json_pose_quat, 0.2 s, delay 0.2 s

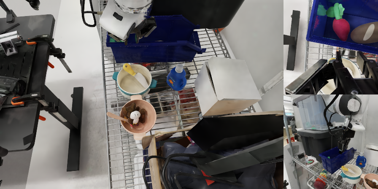R 679 15 173, -7 30 -95, 99 17 -1, 33. Camera 689 -403 611, 2 45 -89, 100 -6 0
{"arm": {"position": [0.679, 0.015, 0.173], "rotation": [0.125, -0.639, -0.753, -0.096], "gripper": 0.033}}

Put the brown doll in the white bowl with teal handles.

{"arm": {"position": [0.686, -0.050, 0.158], "rotation": [0.108, -0.593, -0.798, -0.008]}}
